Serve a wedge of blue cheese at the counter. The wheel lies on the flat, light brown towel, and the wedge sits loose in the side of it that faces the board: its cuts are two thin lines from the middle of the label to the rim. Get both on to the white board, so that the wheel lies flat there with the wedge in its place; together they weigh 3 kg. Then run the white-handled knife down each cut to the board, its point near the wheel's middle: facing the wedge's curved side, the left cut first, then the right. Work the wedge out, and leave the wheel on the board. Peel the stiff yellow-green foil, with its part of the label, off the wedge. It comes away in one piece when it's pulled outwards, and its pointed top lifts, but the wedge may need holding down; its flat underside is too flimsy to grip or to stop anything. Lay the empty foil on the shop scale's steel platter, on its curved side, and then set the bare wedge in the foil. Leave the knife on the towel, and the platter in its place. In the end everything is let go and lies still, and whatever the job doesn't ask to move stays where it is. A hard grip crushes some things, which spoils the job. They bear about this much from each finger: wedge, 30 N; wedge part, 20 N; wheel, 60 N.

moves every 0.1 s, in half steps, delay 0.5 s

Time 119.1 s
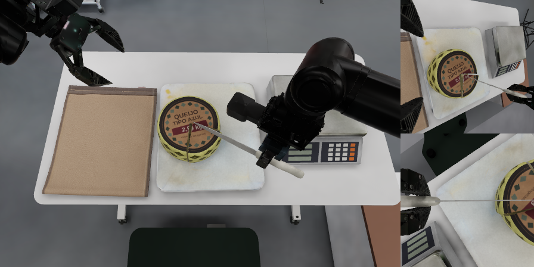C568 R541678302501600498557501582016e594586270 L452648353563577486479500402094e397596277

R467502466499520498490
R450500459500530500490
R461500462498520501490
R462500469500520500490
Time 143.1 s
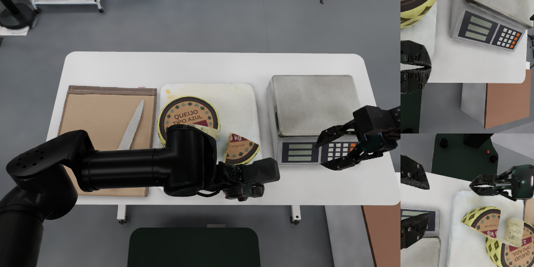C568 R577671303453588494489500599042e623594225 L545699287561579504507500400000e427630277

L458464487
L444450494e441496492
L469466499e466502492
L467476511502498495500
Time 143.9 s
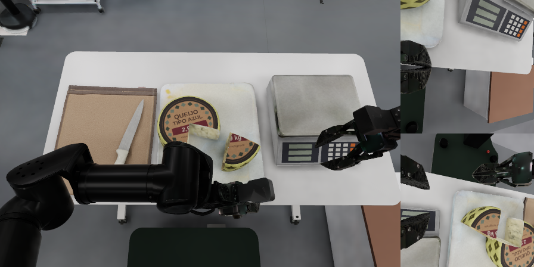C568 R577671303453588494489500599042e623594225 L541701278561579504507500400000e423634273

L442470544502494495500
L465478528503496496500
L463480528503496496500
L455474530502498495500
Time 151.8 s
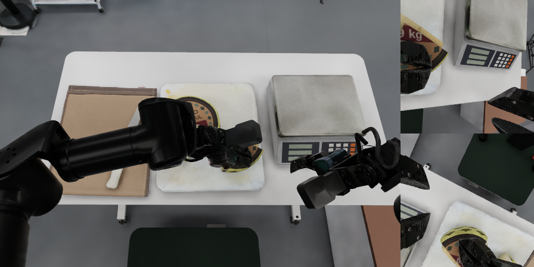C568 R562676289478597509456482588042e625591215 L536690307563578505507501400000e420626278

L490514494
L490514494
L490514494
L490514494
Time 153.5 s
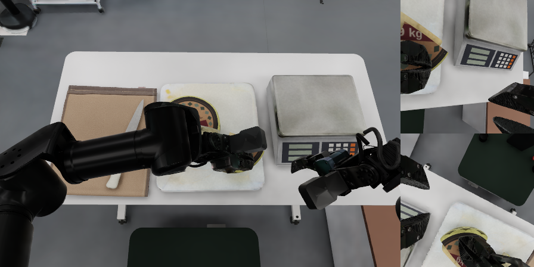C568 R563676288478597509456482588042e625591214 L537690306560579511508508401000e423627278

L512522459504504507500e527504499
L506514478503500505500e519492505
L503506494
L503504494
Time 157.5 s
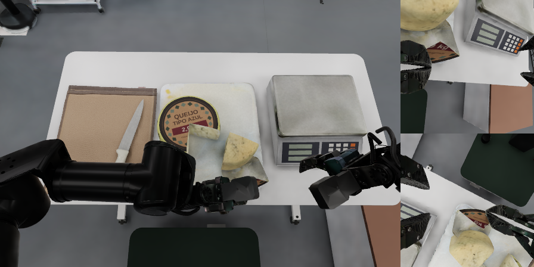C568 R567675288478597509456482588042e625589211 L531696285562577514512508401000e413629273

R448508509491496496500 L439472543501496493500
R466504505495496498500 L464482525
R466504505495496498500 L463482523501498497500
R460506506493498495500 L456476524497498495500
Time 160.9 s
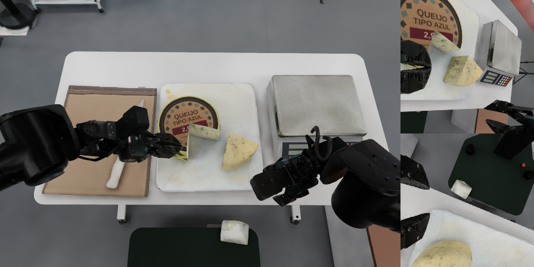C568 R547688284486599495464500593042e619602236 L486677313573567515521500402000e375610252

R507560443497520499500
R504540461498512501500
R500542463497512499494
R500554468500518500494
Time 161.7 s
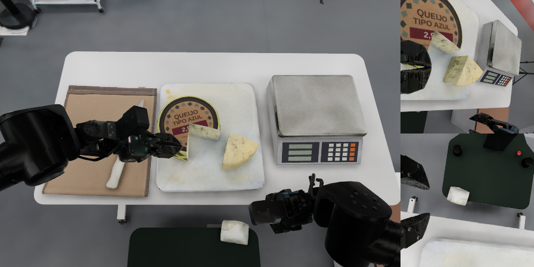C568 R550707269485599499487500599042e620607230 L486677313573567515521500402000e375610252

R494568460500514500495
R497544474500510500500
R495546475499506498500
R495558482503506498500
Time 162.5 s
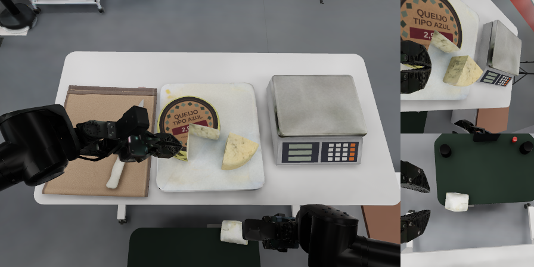C568 R549728258486599502507499600031e616619227 L486677313573567515521500402000e375610252

R489570472503504496500
R495550478
R491548480503502498500
R492560482507502496500
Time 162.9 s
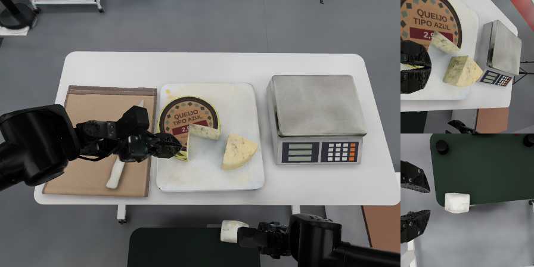C568 R548739254488599505511496599031e613626226 L486677313573567515521500402000e375610252

R490570469503502496500
R493548479
R495550482503502498495e476532477
R492562486507502496495e468540472
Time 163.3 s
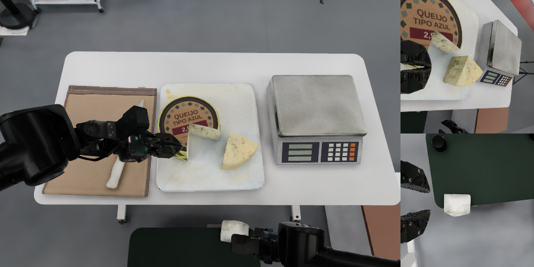C568 R546750251490599509513493599031e608633225 L486677313573567515521500402000e375610252

R490570469504504495500
R493546479
R496548489
R496564497503502498500
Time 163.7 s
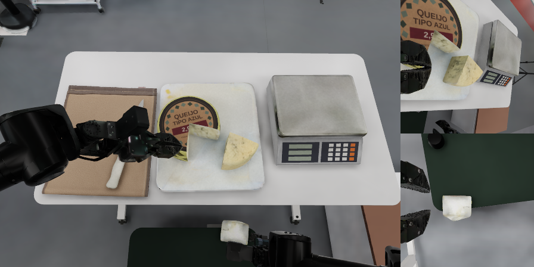C568 R545762247492599512514490598030e603640223 L486677313573567515521500402000e375610252

R496570493
R495570496502502499500
R501568506
R501560506
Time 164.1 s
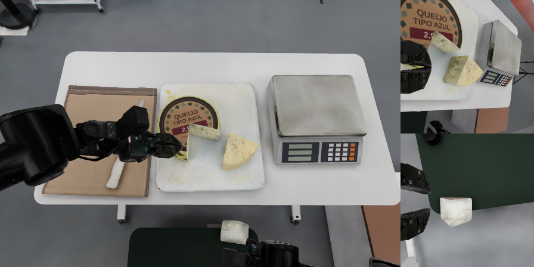C568 R543773244495599514515487598026e596647219 L486677313573567515521500402000e375610252

R502534503
R502528503
R498530505
R500528504
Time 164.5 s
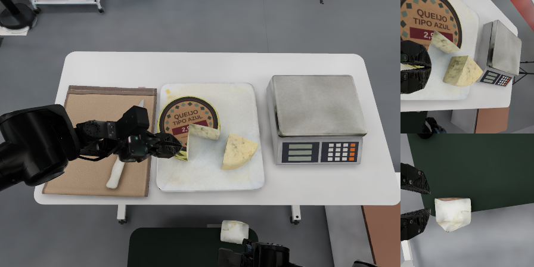C568 R542787244495599516516485597026e588653219 L486677313573567515521500402000e375610252

R498524505
R500520504
R500516504
R500514504
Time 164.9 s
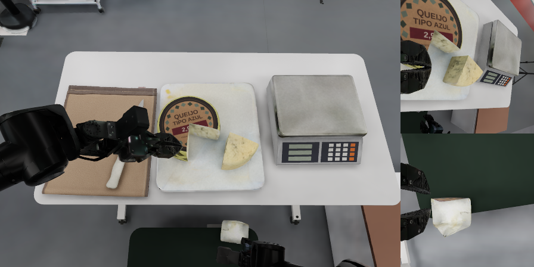C568 R542795244496599516517485597026e582657219 L486677313573567515521500402000e375610252

R498514505
R497514504
R499510503
R501504502
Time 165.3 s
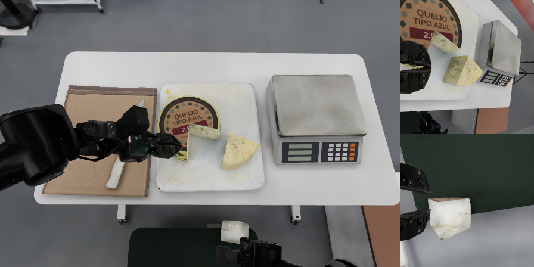C568 R542800245496599516517485597026e577659220 L486677313573567515521500402000e375610252

hold
hold
hold
R497518502
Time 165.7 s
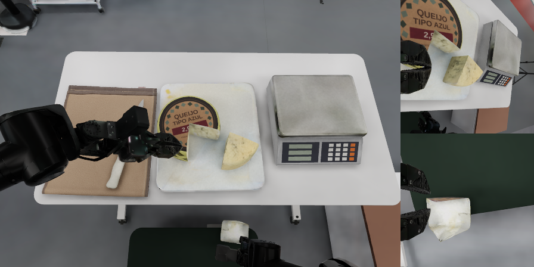C568 R542803246496599516517485597026e574660220 L486677313573567515521500402000e375610252

R495532503500502500500
R497530502
R501524502
R504520503
R502516503500502500500
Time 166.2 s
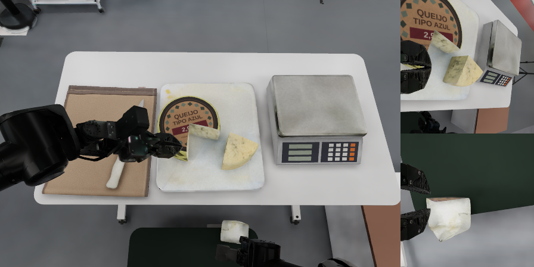C568 R542804246496599516517485597026e572660220 L486677313573567515521500402000e375610252

R499514503
R501516502
R501516502
R502514503
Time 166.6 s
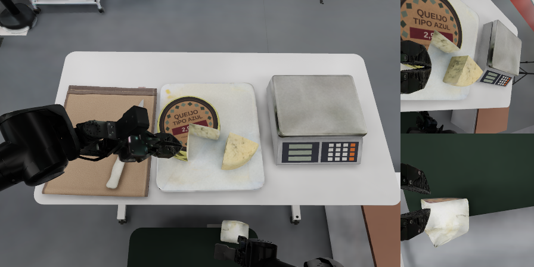C568 R541809246496599516517485597026e564662221 L486677313573567515521500402000e375610252

R506506503
R507502501
R507500501
hold
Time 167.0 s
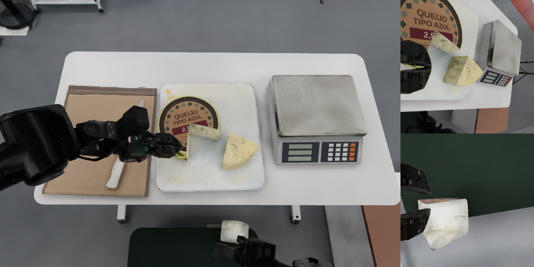C568 R540812247495599516518485597026e556663222 L486677313573567515521500402000e375610252

hold
hold
R498500501500500500484
R498500501500500500484
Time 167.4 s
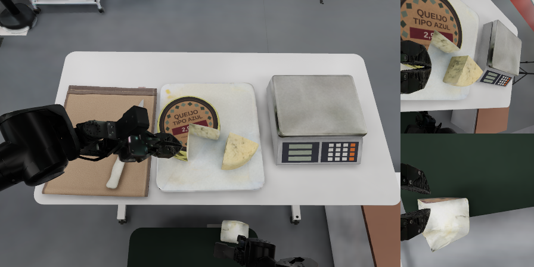C568 R541814247496599516518485597026e547664222 L486677313573567515521500402000e375610252

R500500500500500500489
hold
hold
hold
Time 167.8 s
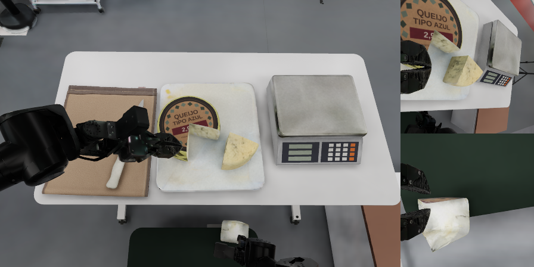C568 R541814247496599516518485597024e547664222 L486677313573567515521500402000e375610252

hold
R500500500500500500495
R500500500500500500495
hold
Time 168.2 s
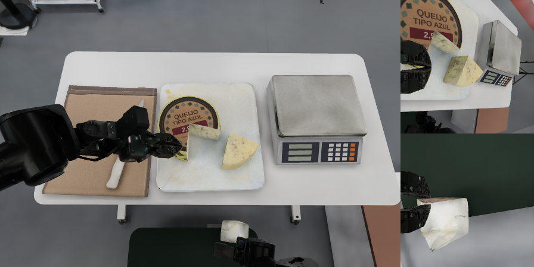C568 R540813247496599516518485597011e547664222 L486677313573567515521500402000e375610252

hold
hold
hold
hold
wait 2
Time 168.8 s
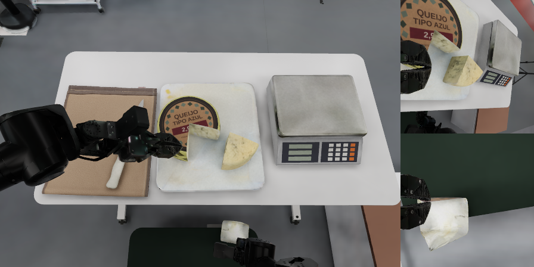C568 R541813247496599516518485597003e547664222 L486677313573567515521500402000e375610252

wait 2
R499498498
R501494497
R502492495
R499492494
R490490487
R496486484
R498486476
R496488472
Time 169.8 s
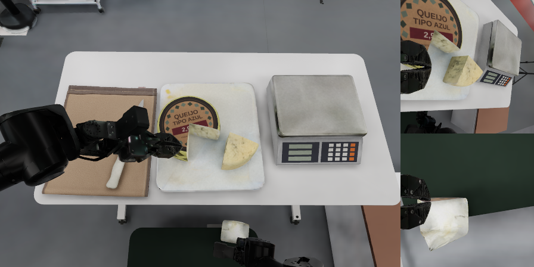C568 R541813247497599516518485597003e552664222 L486677313573567515521500402000e375610252

R494494464
R496498463
R498498467
R500500479
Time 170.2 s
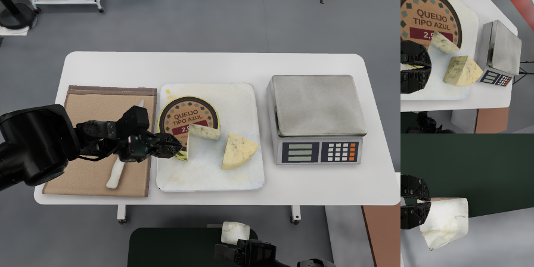C568 R541811245496599517518484597003e561663220 L486677313573567515521500402000e375610252

R500500484
R499500482
R498498480
R500498479
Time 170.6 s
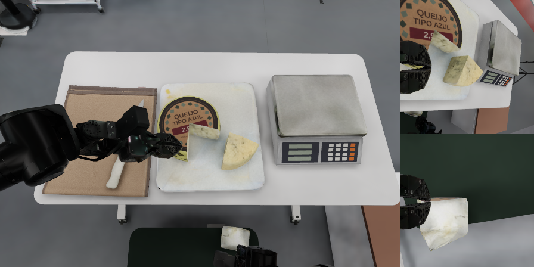C568 R540809240496599517518484597003e565663218 L486677313573567515521500402000e375610252

R501500481
R499500482
R500500488
R501500493
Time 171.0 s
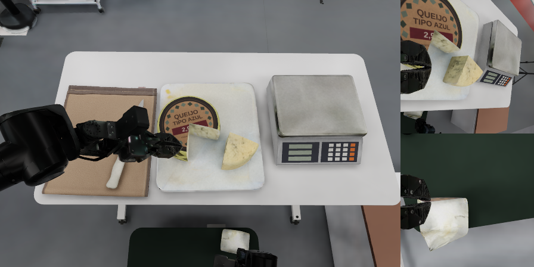C568 R540809237496599517518484597003e566663216 L486677313573567515521500402000e375610252

R503500496
R503500496
R501500497
hold
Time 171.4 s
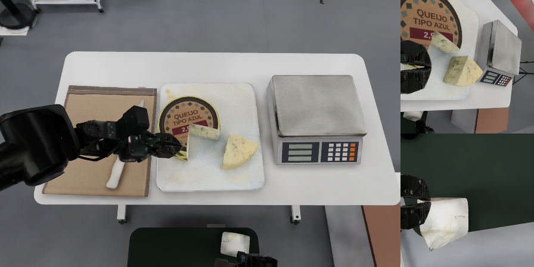C568 R540809234496599516518485597003e566663215 L486677313573567515521500402000e375610252

hold
hold
R501480502
R505460504
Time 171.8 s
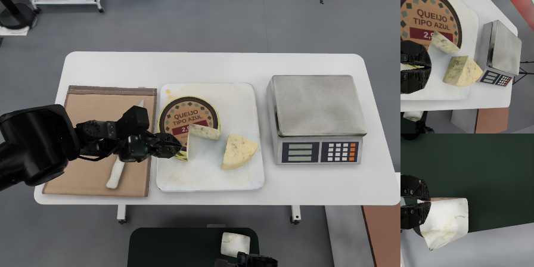C568 R540809234496599516518485597003e567662215 L486677313573567515521500402000e375610252

R508438514
R510422522
R510414531
R509414529
R512414525
R517414522499500503500
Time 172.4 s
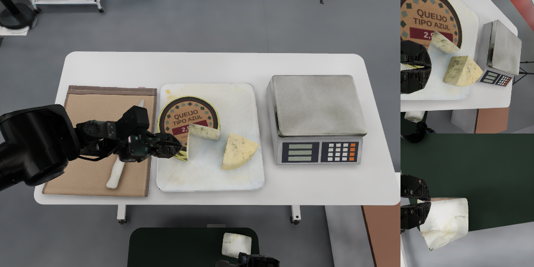C568 R541804233497599516518485597003e574660215 L486677313573567515521500402000e375610252

R528410521497500502500
R532406521497500502500
R537404521497500502500e562440495
R541404516496500500500e558436493
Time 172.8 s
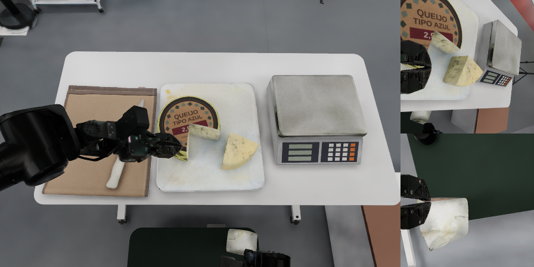C568 R544787237497599516518485597003e590652215 L486677313573567515521500402000e375610252

R542406513496502500500
R541406512494500501500
R542406518496500500500
R543406520496500500500
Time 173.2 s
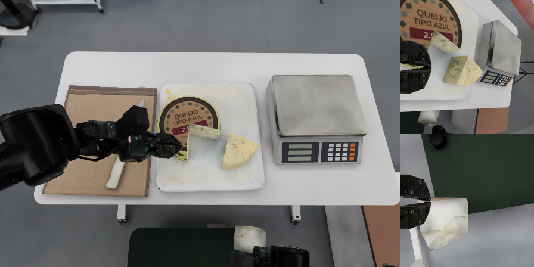C568 R551769240496599513518488598003e603642216 L486677313573567515521500402000e375610252

R541404516
R542404518498500501500
R537404514496500500500
R531404519
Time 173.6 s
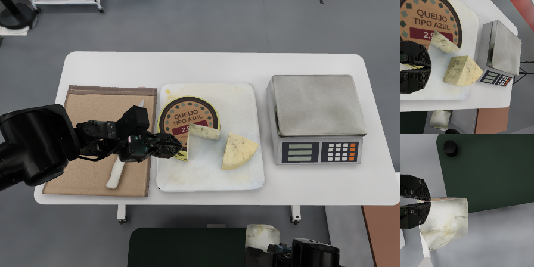C568 R559750241496600508519493598003e614628216 L486677313573567515521500402000e375610252

R526404518
R522402515500500500500
R518402515
R515400519
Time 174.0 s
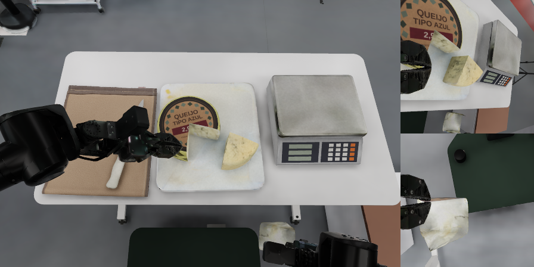C568 R568731242495600503519498598003e621610215 L486677313573567515521500402000e375610252

R513406523504496500500
R512408530504496500500e486404478
R504426548503492501500e490438494
R500442566503484498500
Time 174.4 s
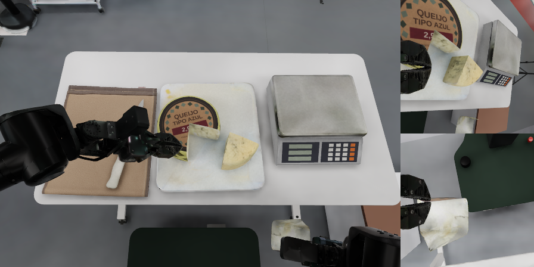C568 R573712243495600501519500598003e624591212 L486677313573567515521500402000e375610252

R493456573504482500500
R489464575504484500500
R491476558503488501500
R483480555503486501500
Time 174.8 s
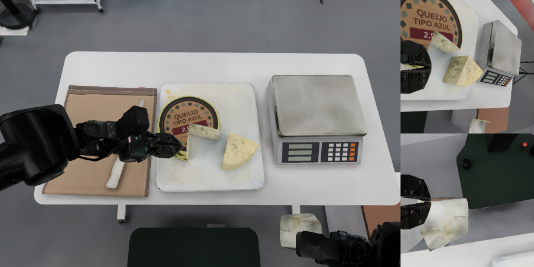C568 R575693247494600501517500598003e623575207 L486677313573567515521500402000e375610252

R475480562503480501500
R477488545504486503500
R470496537505484504500
R461498545505478502500
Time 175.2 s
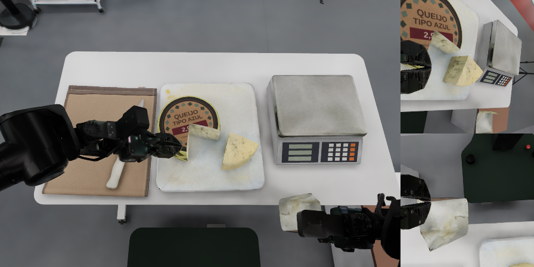C568 R574685259495600501506499600003e623575210 L486677313573567515521500402000e375610252

R444504547507474505500
R436512541508472507500
R460510522505482504500
R461512517502486503500e487570510
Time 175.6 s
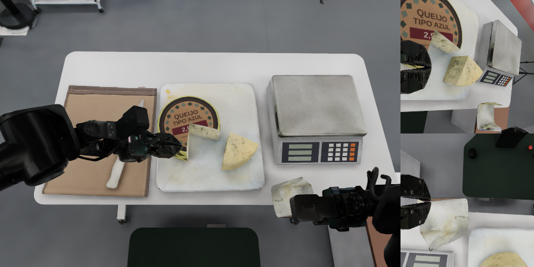C568 R570682269494600503494497600003e624584214 L486677313573567515521500402000e375610252

R460510527505482502500e482574512
R454512524503482505500
R476506514501490502500
R483502514503492501500
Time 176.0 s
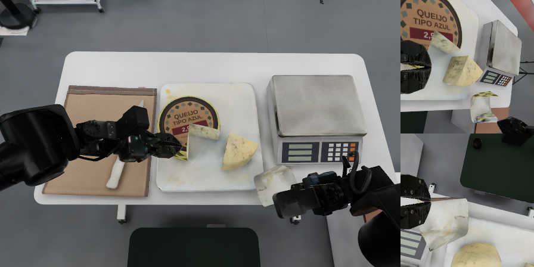C568 R560682278492599507476491597003e623600218 L486677313573567515521500402000e375610252

R481504515504490503500
R481504515504490503500
R485502515503492501500
R486502512502494499500
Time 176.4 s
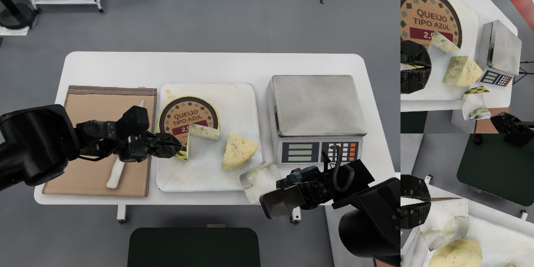C568 R553684282489599508466489593003e621611220 L486677313573567515521500402000e375610252

R488502511503494501500
R486502508503494501500
R488502511503494501500
R489502509
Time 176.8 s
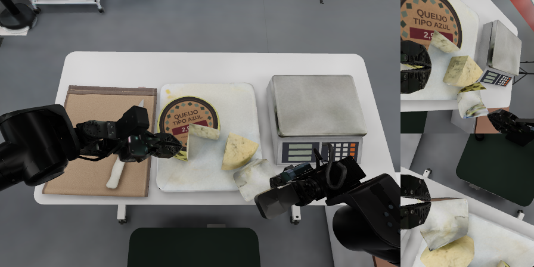C568 R549685284487599509460486590003e619615222 L486677313573567515521500402000e375610252

R497500506
hold
hold
hold
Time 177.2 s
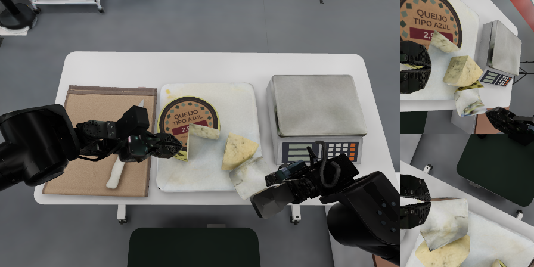C568 R546686286487599510456485588003e618617223 L486677313573567515521500402000e375610252

R499512503
R499526503
R498532501
R497532499
R497520499500500500515
R499508498498500501515
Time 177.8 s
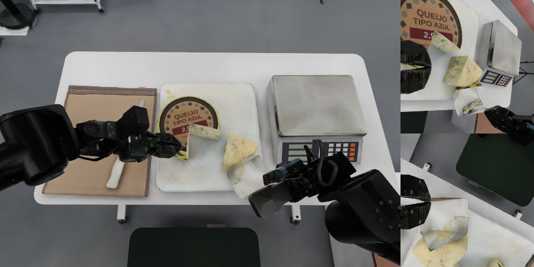C568 R545686287486598511455484588003e617619224 L486677313573567515521500402000e375610252

R500502500500500500511
hold
hold
hold
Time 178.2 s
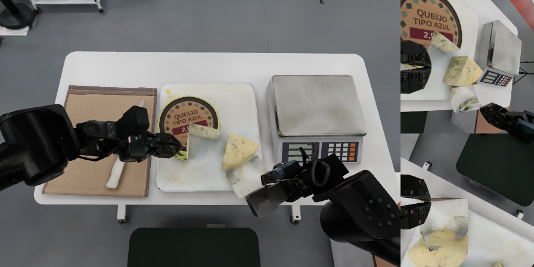C568 R545691288487598511455484588004e616621224 L486677313573567515521500402000e375610252

hold
R497512499493500499500
R497526499487500501500
R499518503491500500500
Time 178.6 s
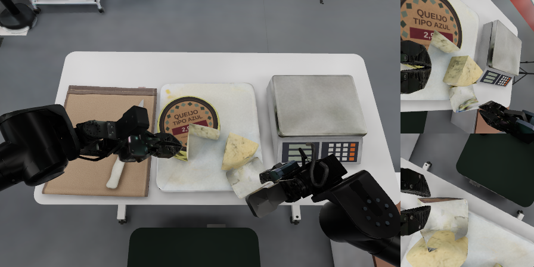C568 R545692288487599511455484588017e616621224 L486677313573567515521500402000e375610252

R502516503491500500500
R500518500490498499500
R501518502490500499500
R501510502
R502510503496500500500
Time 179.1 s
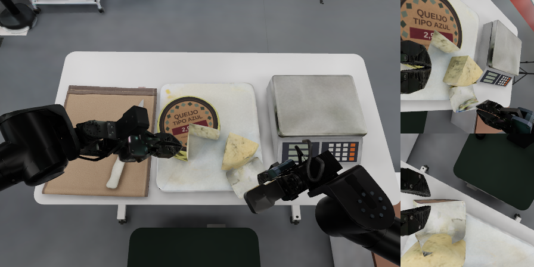C568 R545695287486599506455489588017e615624225 L486677313573567515521500402000e375610252

R500512500493498499500
R500514500493498499500
R501514502493500499500
R503510501493500499500
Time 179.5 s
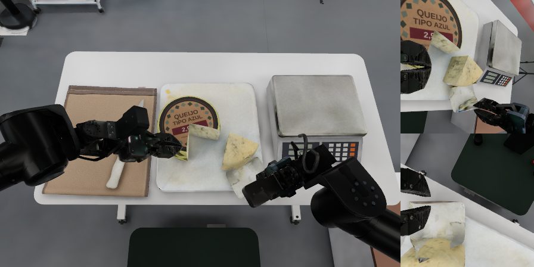C568 R544698287486599499455494589017e613626227 L486677313573567515521500402000e375610252

R501504502497500499489
R501502502500500500489
R500500500500500500492
hold
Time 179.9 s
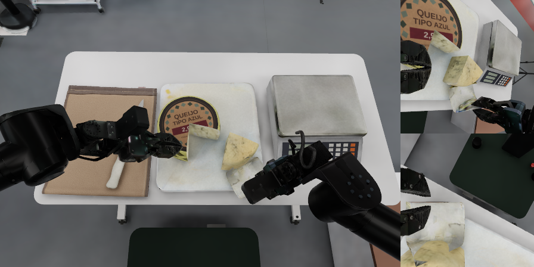C568 R544701287486599495454498589017e611628229 L486677313573567515521500402000e375610252

hold
hold
hold
hold
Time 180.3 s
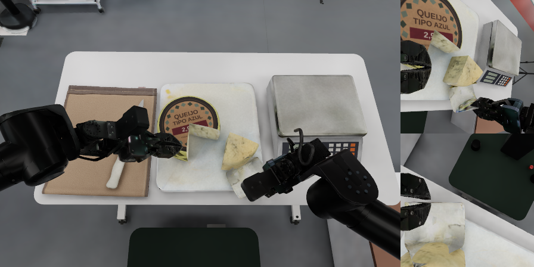C568 R544702288486599493454500589004e611629229 L486677313573567515521500402000e375610252

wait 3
R503502496513502507500
R504502495526502513500
R509504483527502512500
R508502482527502515500
R508504482527502515500
R511506482527502512500
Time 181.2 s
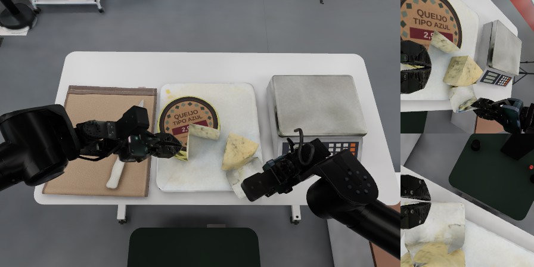C568 R544701288485599495454497589002e612627228 L486677313573567515521500402000e375610252

R507508480526502513500
R507508480526502513500
R507510480526502513500
R506512478524502514500
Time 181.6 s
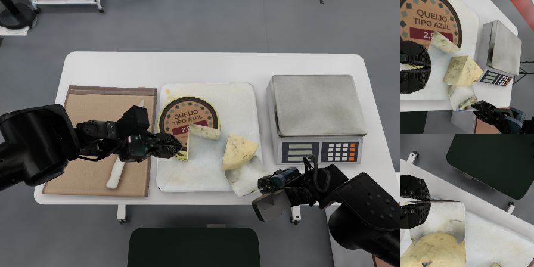C568 R545701288474595517458473587002e619616218 L486677313573567515521500402000e375610252

R506514478524502514500
R509516479526502513500
R507516480526502513500
R507516480526502513500
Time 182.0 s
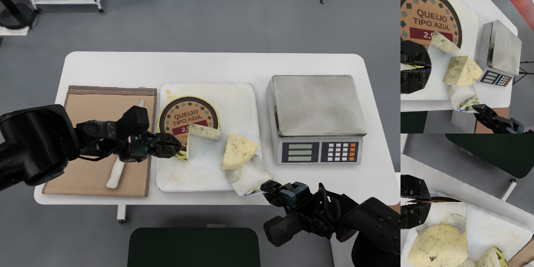C568 R545701287465585539464449579002e624602214 L486677313573567515521500402000e375610252

R506514485513502507500
R502512487
hold
hold
